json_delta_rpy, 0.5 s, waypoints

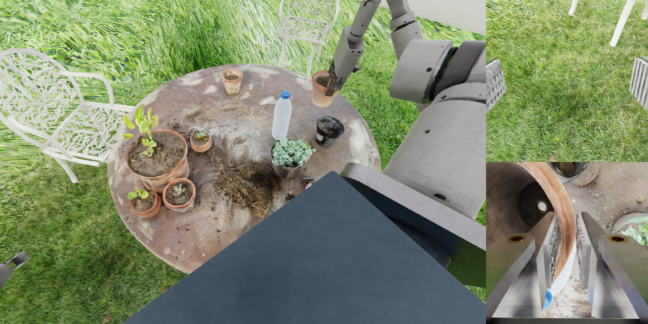R 397 -672 311, 12 -12 -99, -75 64 -17, 12. L 602 453 42, 73 2 -68, 2 -100 -1, 81. Base. Head -36 54. Camera 47 -36 817, 45 -35 -82, -59 -81 1

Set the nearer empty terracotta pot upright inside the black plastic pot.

{"right": {"position": {"x": -47.0, "y": -51.7, "z": -84.8}, "rotation": {"roll": 0.0, "pitch": 0.0, "yaw": 0.3}, "grip": 0.05}, "left": {"position": {"x": 0.1, "y": -0.2, "z": 0.0}}, "head": {"pan": 0.1, "tilt": -0.1}}
